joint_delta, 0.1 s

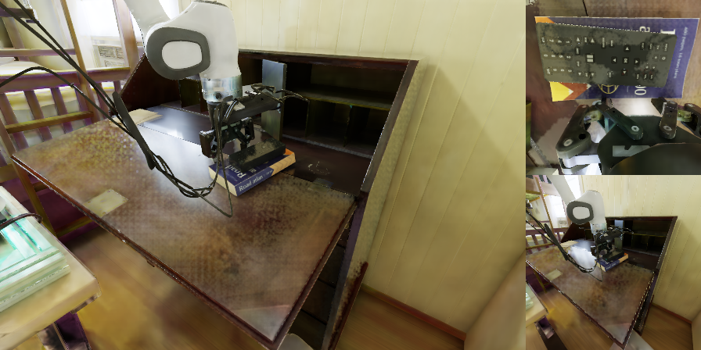R joints -40 22 7 -133 0 161 -109, 461 -291 -5, 10 -2 -99, -97 24 -11, 81. Camera 2 -688 289, 73 48 -48, 56 -83 2

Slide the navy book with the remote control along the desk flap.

R502474504474496507494499
